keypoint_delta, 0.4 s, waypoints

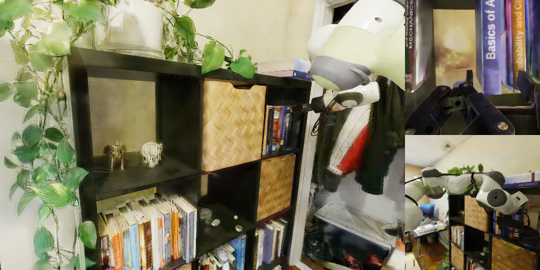R 450 58 1022, -62 30 72, -76 -2 -65, 57. Camera -103, 1 19 98, 100 -3 0

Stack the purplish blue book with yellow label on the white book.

R509518497512507504503511501
